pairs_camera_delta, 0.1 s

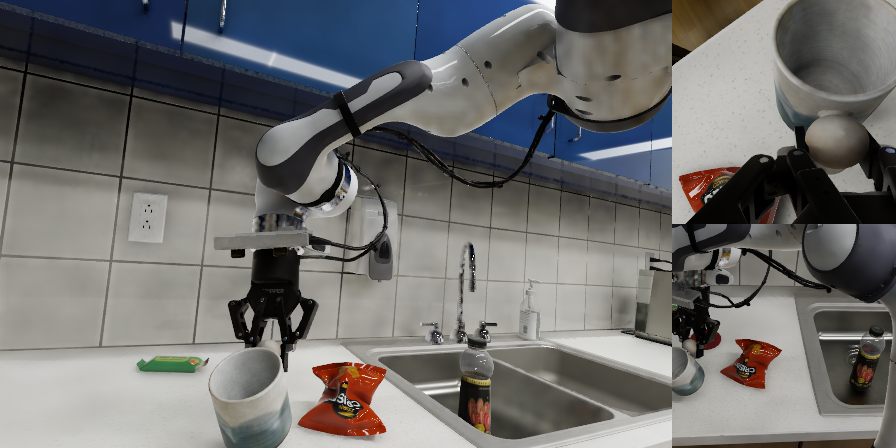R -96 202 483, 0 93 -37, -99 5 13, 38. Camera 291, 9 -99 6

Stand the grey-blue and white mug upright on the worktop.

position x=-3 y=+8 z=+4 rotation rx=-14.1 ry=-3.9 rz=+5.2 grip=-38
